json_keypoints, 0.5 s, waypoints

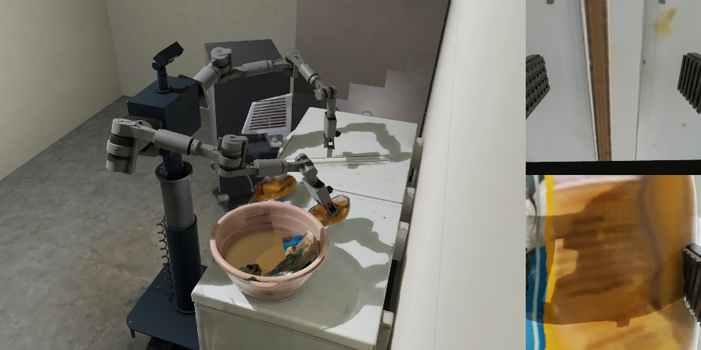R 650 -13 94, 29 34 -89, 77 -63 0, 69. L 531 484 59, 1 0 -100, 40 -92 0, 79. Camera 903 -1476 1269, -28 78 -56, 94 34 0
{"right": {"points": [616.0, -54.7, 201.5, 615.9, 14.8, 94.0, 684.8, -41.5, 94.4]}, "left": {"points": [530.2, 483.7, 178.9, 550.7, 438.9, 58.9, 511.4, 529.5, 59.0]}}

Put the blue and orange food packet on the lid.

{"right": {"points": [610.4, -48.6, 172.9, 625.7, 4.9, 63.9, 662.7, -26.5, 64.5]}, "left": {"points": [530.3, 483.5, 178.8, 551.0, 437.9, 58.7, 511.2, 530.1, 58.8]}}
